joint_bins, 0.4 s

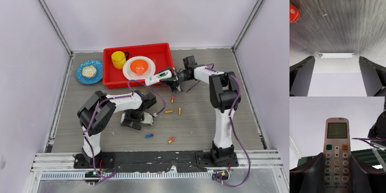R joints 12 124 84 -25 -83 116, 388 -42 174, -17 98 -10, -99 -17 1, 47. L joints -47 110 66 -58 -15 51, 229 158 17, 6 31 -95, -98 18 -1, 83. Camera -176 18 947, 50 3 -86, -1 -100 -4

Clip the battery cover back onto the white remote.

128 128 128 128 128 128 104 127 127 128 126 127 130 191
